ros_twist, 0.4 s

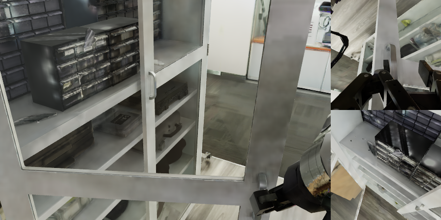R 236 371 21, 42 -36 -83, 65 76 -1, 48. Camera 166 807 412, 50 -74 -45, -83 -56 0

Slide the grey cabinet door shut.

twist: {linear: {x: 0.049, y: -0.038, z: -0.023}, angular: {x: 0.02, y: -0.03, z: -0.08}}
gripper: {position: 0.048}
